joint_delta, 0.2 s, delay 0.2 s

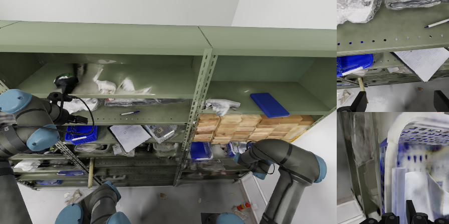R joints -122 -148 -103 10 105 -117, 554 -776 231, 54 -1 -84, 84 -2 54, 13. L joints -46 -53 -110 -86 71 41, 373 406 811, 49 -1 -87, -1 -100 0, 88. Camera -61 -56 1361, 70 0 -72, 4 -100 3

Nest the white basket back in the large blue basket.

R524507465533492517487
